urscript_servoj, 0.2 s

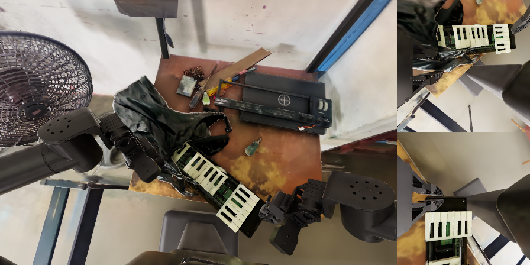R joints 34 -120 -6 -149 -7 5 49, 158 -203 32, -27 16 -95, 55 83 -2, 7. L joints -88 75 -97 -132 10 10 -77, 274 186 71, -25 -24 -94, -71 71 1, 25. Camera 212 34 717, 31 3 -95, 10 -100 0
servoj([0.5927, -2.0858, -0.1017, -2.5963, -0.1187, 0.0799, 0.8529]) # right
rq_move(235) # right
servoj([-1.5285, 1.3051, -1.6979, -2.3118, 0.1828, 0.1701, -1.3425]) # left
rq_move(189) # left

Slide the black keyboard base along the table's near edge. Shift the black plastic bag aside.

servoj([0.4440, -2.0555, 0.0702, -2.4662, -0.0225, -0.1696, 0.8875]) # right
rq_move(255) # right
servoj([-1.5306, 1.3259, -1.6963, -2.2949, 0.1799, 0.1153, -1.3553]) # left
rq_move(255) # left
